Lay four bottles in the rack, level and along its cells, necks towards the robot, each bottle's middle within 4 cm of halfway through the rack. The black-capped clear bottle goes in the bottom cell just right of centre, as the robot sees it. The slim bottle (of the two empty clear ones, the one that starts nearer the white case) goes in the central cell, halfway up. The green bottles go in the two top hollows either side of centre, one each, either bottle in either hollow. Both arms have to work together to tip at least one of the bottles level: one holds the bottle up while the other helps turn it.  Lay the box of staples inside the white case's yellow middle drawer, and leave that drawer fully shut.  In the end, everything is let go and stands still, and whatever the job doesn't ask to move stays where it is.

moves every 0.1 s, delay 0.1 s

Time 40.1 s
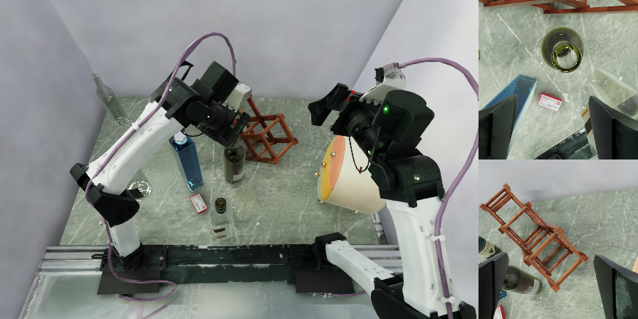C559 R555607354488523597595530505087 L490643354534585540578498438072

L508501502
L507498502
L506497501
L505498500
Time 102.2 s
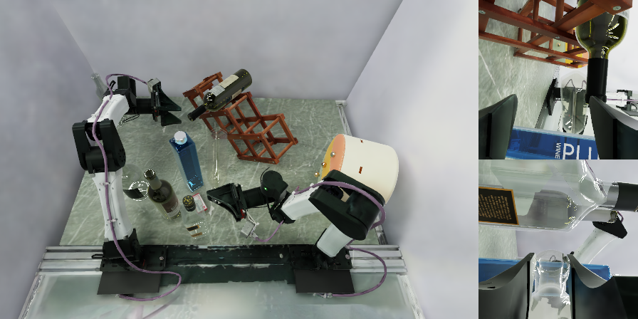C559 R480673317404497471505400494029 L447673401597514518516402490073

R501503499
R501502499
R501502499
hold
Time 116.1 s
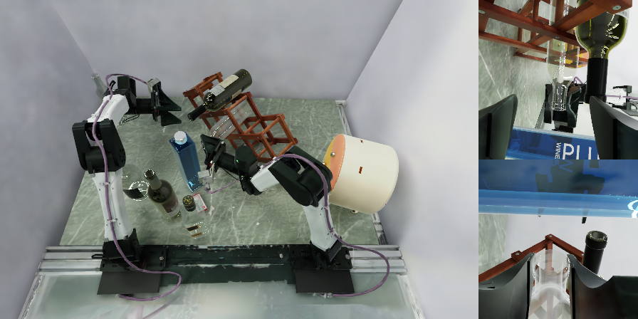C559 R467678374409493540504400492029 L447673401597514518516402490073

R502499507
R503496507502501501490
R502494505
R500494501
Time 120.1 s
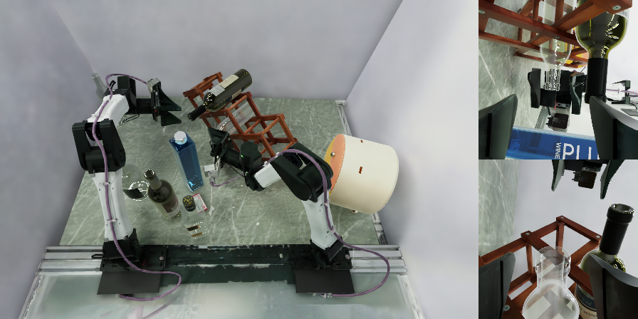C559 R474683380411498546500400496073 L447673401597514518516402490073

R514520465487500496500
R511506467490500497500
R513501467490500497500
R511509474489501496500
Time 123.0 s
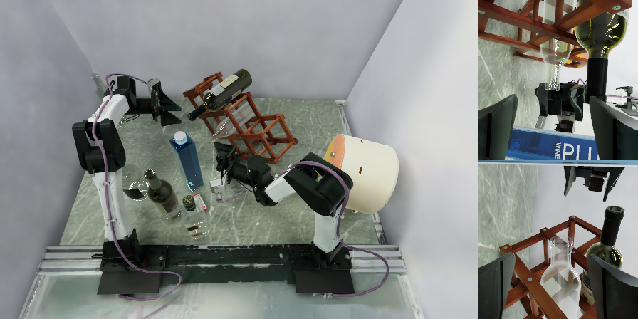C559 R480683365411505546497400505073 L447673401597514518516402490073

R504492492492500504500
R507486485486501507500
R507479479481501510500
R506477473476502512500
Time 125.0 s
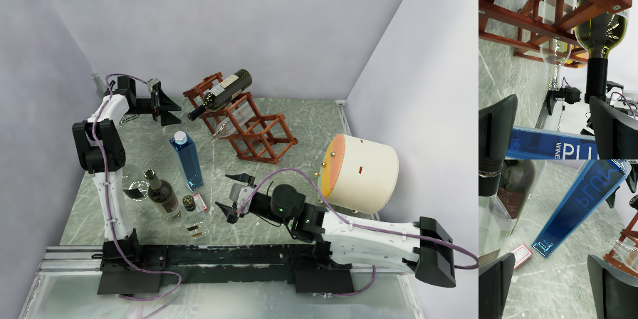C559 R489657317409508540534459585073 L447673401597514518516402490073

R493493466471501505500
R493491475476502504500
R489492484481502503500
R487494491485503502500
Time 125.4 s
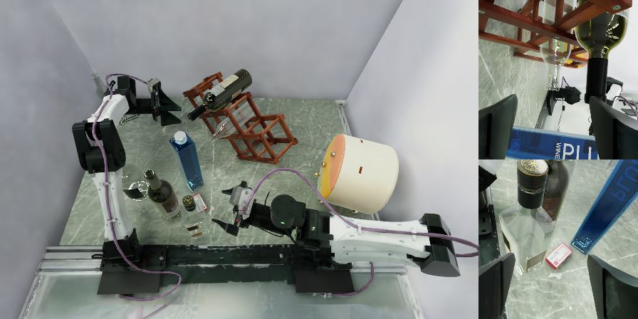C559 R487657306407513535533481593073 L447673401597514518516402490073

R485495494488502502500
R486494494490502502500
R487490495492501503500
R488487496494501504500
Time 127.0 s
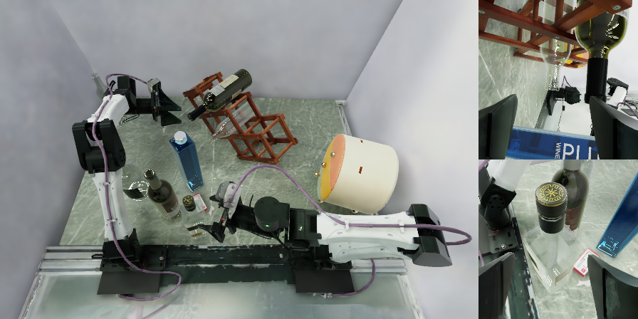C559 R479655302408517534535499594073 L447673401597514518516402490073

hold
hold
R491501503
R483501505500499500500
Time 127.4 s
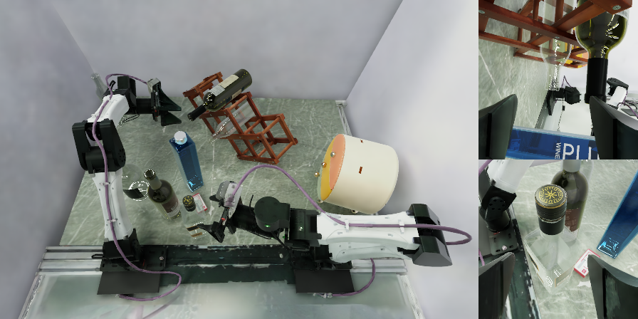C559 R478655302408517535535499594073 L447673401597514518516402490073

R475501508
R473500510500498501500
R473498510
R473497511
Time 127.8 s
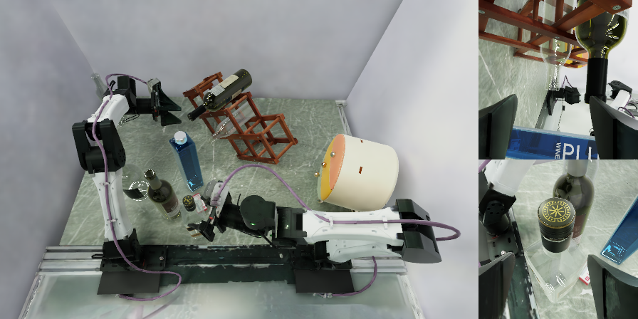C559 R471657304408519534534499594073 L447673401597514518516402490073

R473497511
R474498510
R482497509
R491496507
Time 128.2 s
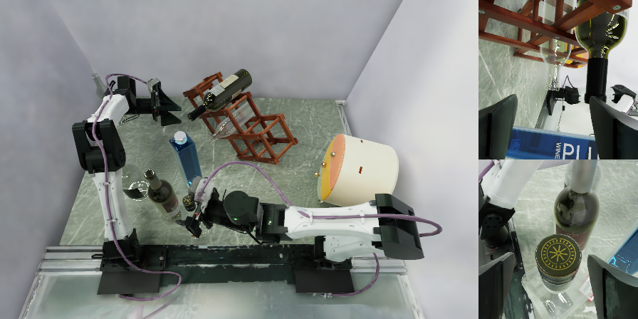C559 R462658306408518533534500594073 L447673401597514518516402490073

R498495505
R500495504
R500496504
R500497504
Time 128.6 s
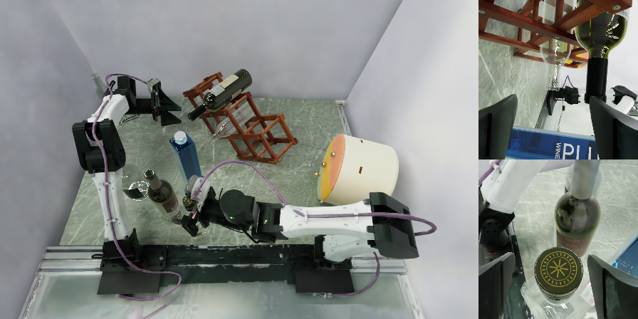C559 R461658306407517533534500594073 L447673401597514518516402490073

R501498504
R500498502501499500460
R500499500501499500460
R500499499501499500460
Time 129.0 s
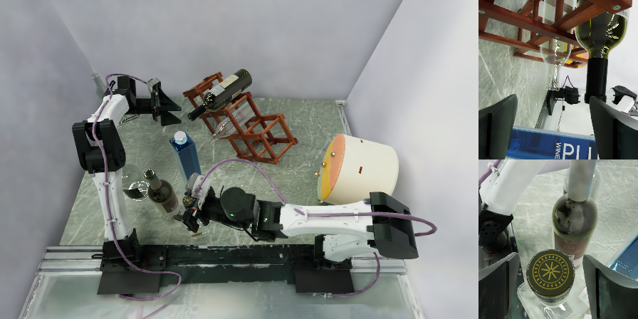C559 R461657307407517533533500594049 L447673401597514518516402490073

R501500500501500499464
R501500500501500499468
R501501500500500499473
R501501500500500499473
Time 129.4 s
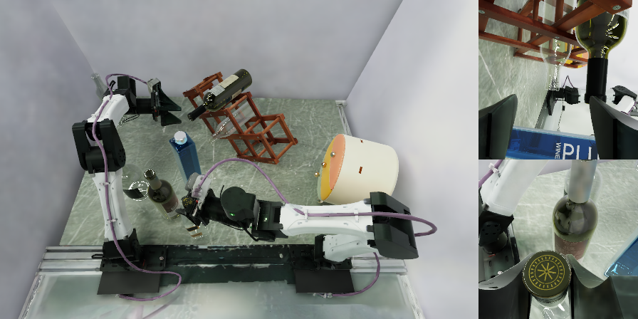C559 R461657307407516533533500594027 L447673401597514518516402490073

R501500500500500499473
R500494500501500500490
R500487500501500501490
R499478500501500503490
R499468500501500505490
R499468500501500507490
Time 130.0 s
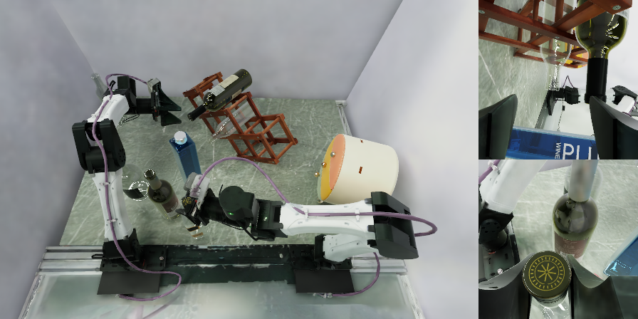C559 R461657307407519532533499594027 L447673401597514518516402490073

R499469500501500508490
R498469500502500510490
R498469500502500510490
R498468501502501510490
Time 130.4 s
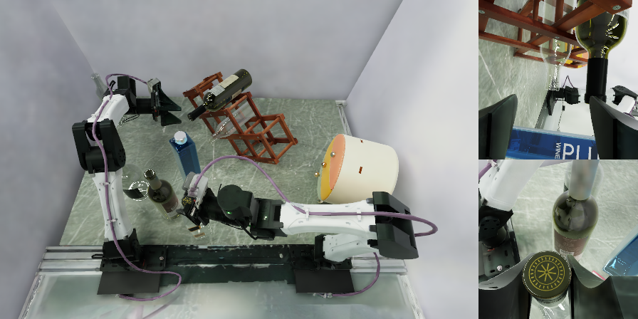C559 R461657307408521532533499595027 L447673401597514518516402490073

R498469501502501510490
R498469501502501510490
R498471500501500509490
R498477500501500508490
R497485500501500506490
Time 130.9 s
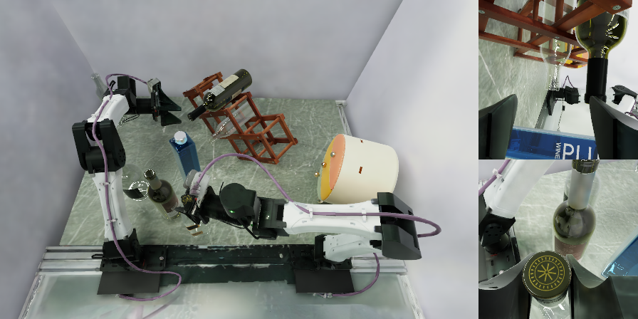C559 R461652307407517532532499595027 L447673401597514518516402490073

R498494500500500503490
hold
R499503501
R499504500
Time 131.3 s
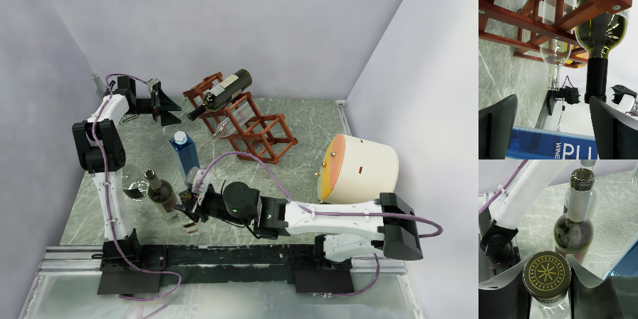C559 R461649307406512532532500595027 L447673401597514518516402490073

R499504500
R499504500
R499504500
R499504500
R499503500
R499503500
R499503500
R499503500
R499503500
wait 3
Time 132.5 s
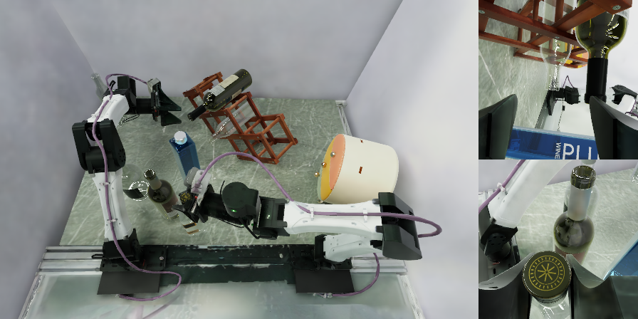C559 R460649307406513532532500595027 L447673401597514518516402490073

hold
R506491499498504498490
R512483498496507496490
R514481512500512490490
R517483524504516486490
R516490529508515484490
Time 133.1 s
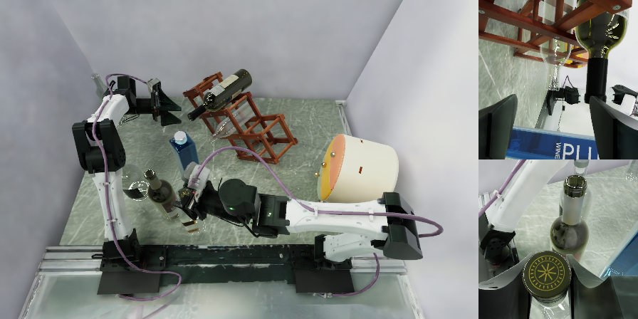C559 R461644309409516538538500592027 L447673401597514518516402490073

R515501531510514483490
R512512529511512481490
R510519530512511480490
R508518525516510480490
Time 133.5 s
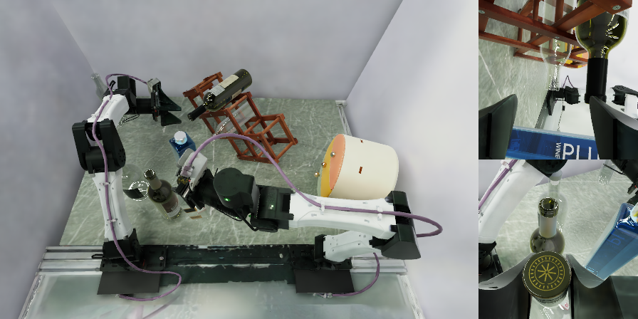C559 R461637315414518548547491588027 L447673401597514518516402490073

R505512520521508480490
R506515512524505479490
R507520508526504478490
R509527500527501478490
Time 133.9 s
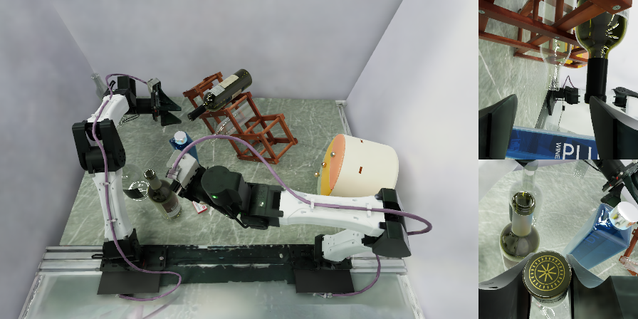C559 R461639320421521557550471581027 L447673401597514518516402490073

R510532497528500478490
R512539496528499478490
R514543495529499477490
R514542494530498477490
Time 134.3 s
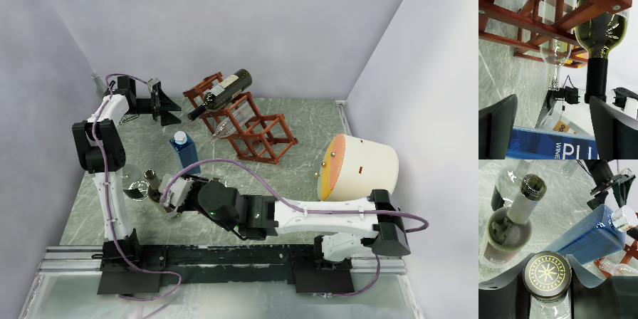C559 R461645318422519559543448574027 L447673401597514518516402490073

R514540494530497478490
R514539493531496479490
R514539494531495480490
R515540493532495480490
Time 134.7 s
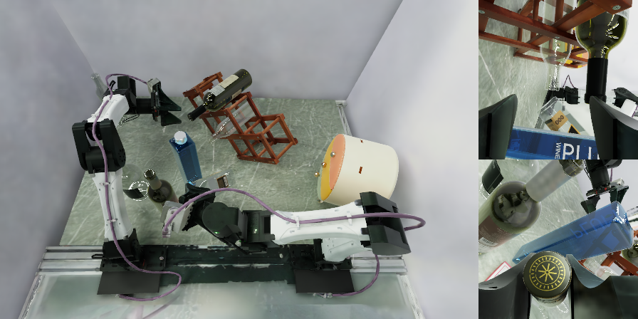C559 R463654314420516558531428562027 L447673401597514518516402490073

R515541492533495480490
R515542491533494481490
R515542490533493482490
R515542490533492483490
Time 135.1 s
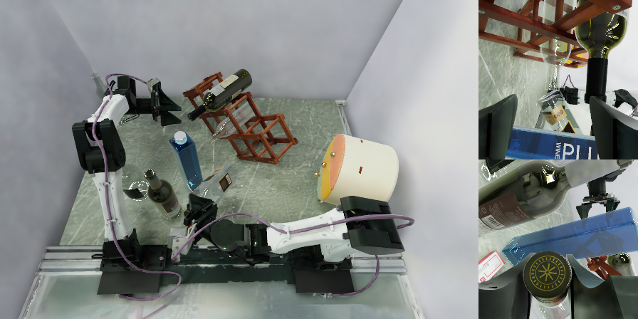C559 R465665310418511555518412544027 L447673401597514518516402490073

R515540490534491484490
R514541494534491484490
R514540498535491485490
R511527500528493488490
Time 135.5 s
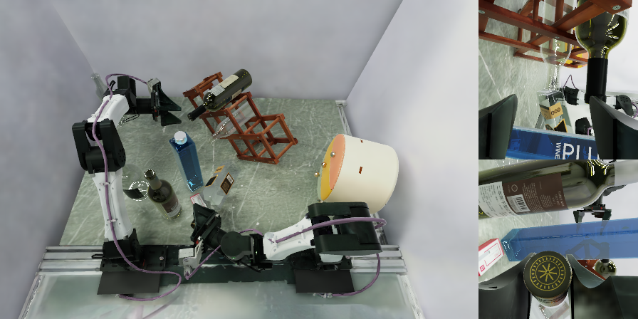C559 R467679308414508551505403523027 L447673401597514518516402490074

R510521506522496489490
R508514510516498491490
R508516514513500490490
R510521513511501488490
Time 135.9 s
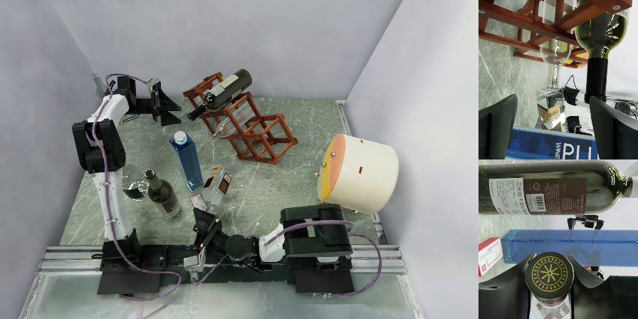C559 R467684308412503547501400509027 L447673401597514518516402490074

R510523510510500487490
R509520508509500488490
R509520508509500488490
R509521508509500487490
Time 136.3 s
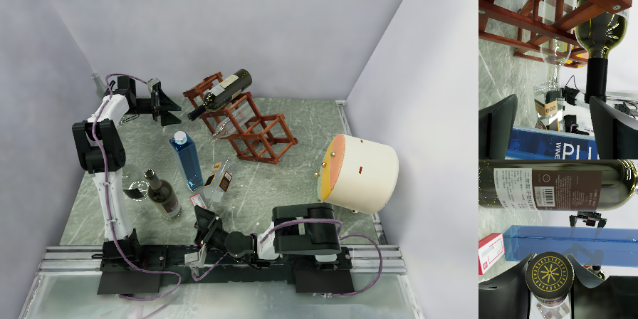C559 R467688311412505548498400507027 L447673401597514518516402490074

R509519508509500488490
R508518508509500488490
R508518508508500489490
R508516507508500489490
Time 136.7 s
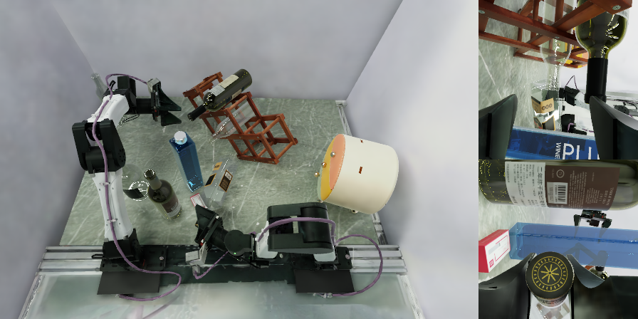C559 R467691313413507548495400506027 L447673401597514518516402490074

R507513505508500490490
R507509504508500491490
R507507503508500491490
R507507503508500491490
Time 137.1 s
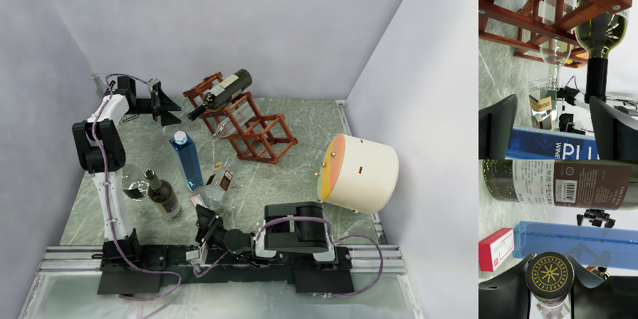C559 R468693314413508548494400505027 L447673401597514518516402490074

R507508503507500491490
R507508503507500491490
R507508502505500492490
R507509501504500493490
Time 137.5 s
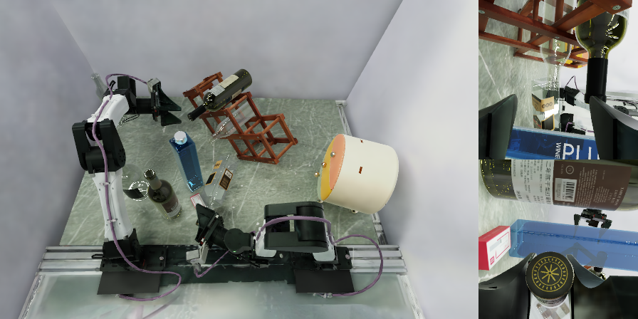C559 R468692314413508549492400501027 L447673401597514518516402490074

R506509500502500494490
R504507499501500496490
R502505500
R501503500
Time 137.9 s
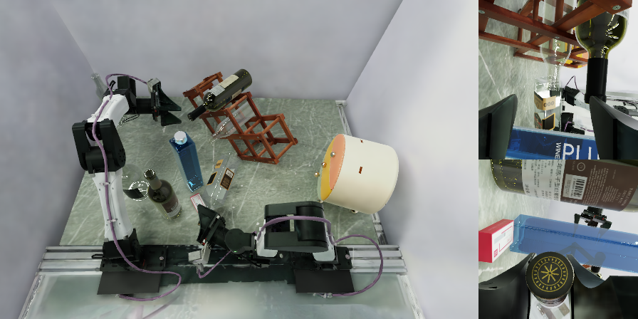C559 R469694314413511549487401498027 L447673401597514518516402490074

hold
hold
R502506500498501498490
R504510500498501496490
R506514500497501495490
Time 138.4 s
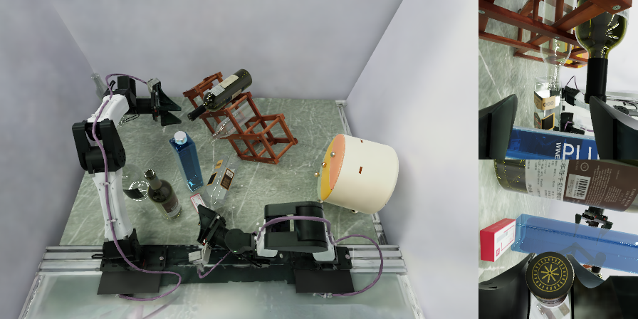C559 R469695314414512549485401498027 L447673401597514518516402490074

R508516501496502495490
R505513505496503497490
R502510509495504499490
R500507514496506500490
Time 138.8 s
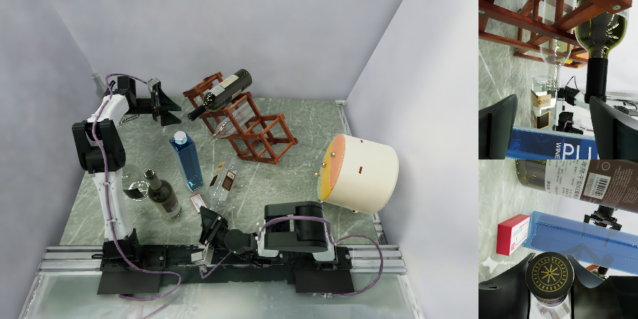C559 R471699315415518549479402499027 L447673401597514518516402490074

R499505517496506501490
R496501513497505502490
R493495512499504504490
R491491511500503505490
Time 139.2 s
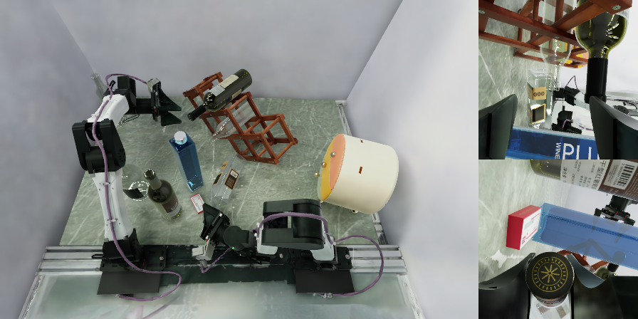C559 R473702319418521552476403502027 L447673401597514518516402490074

R491489511500503506490
R492489510500503506490
R492488509501503506490
R491488509501503506490
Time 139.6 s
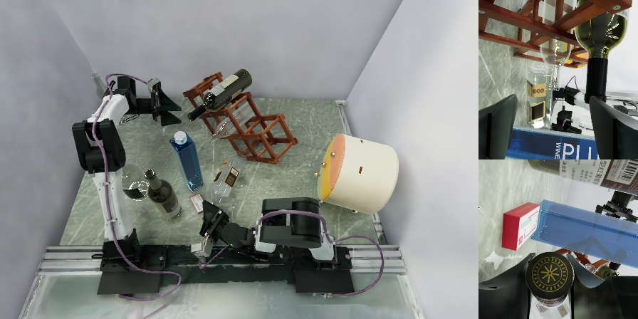C559 R472702321419521554477403503027 L447673401597514518516402490074

R490487510501503506490
R491486510502503507490
R492486508502502506490
R493488505501502506490
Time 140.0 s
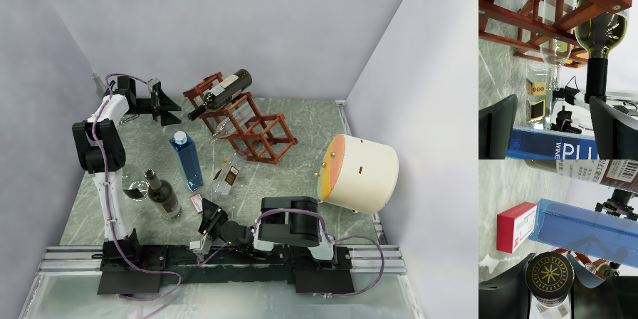C559 R472702323419520556478403503027 L447673401597514518516402490074

R493487504501501506490
R492486503501501506490
R492486503501501506490
R493487503501501506490
R496490502501501504490
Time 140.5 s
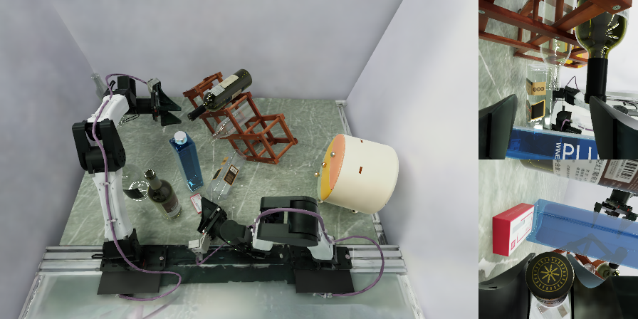C559 R470701324419518556480402503027 L447673401597514518516402490074

R499494502
R500498501
R501498501
R501498501
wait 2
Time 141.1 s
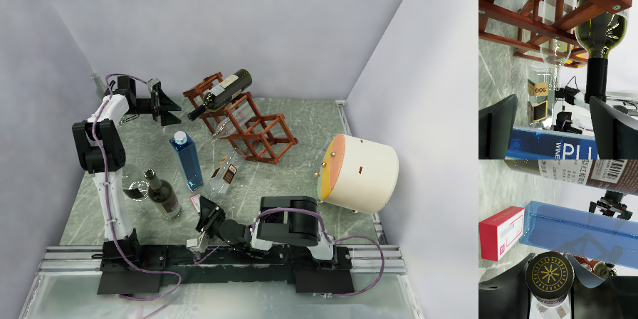C559 R470699324419516556482402502027 L447673401597514518516402490074

hold
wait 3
R499498502500500501490
R497496504
R496494507500500502490
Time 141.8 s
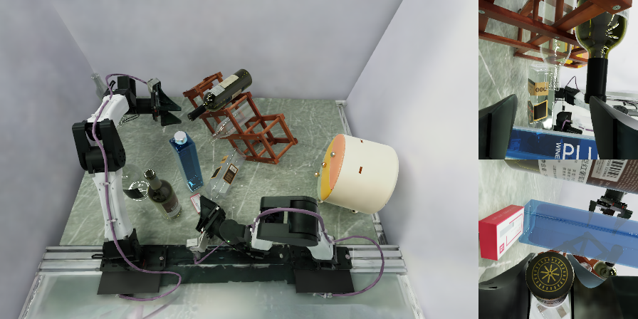C559 R470699324419516557482402502027 L447673401597514518516402490074

R496494506
R496495505500499502490
R495495504500499502490
R494494504499498503490
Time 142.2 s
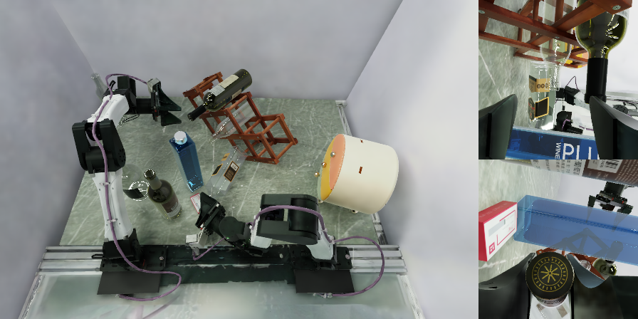C559 R470698327421514559484401502027 L447673401597514518516402490074

R494494503499498503490
R495496504
R496497504499498502490
R496496505
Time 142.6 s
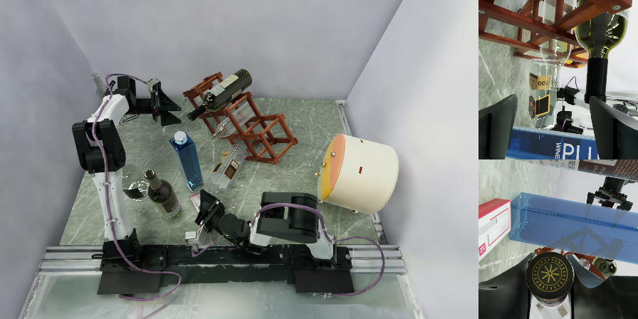C559 R470697329421513560485401502027 L447673401597514518516402490074

R496497504
R497497503499498501490
R497497503499499501490
R497497504
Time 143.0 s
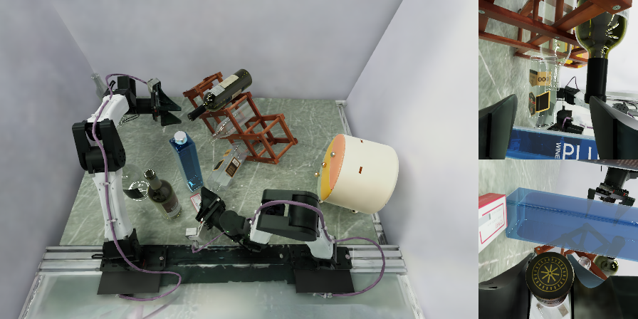C559 R470697332422513561486401503027 L447673401597514518516402490074

R497497504
R498498505499499501490
R498498505499499501490
R497498505500499501490
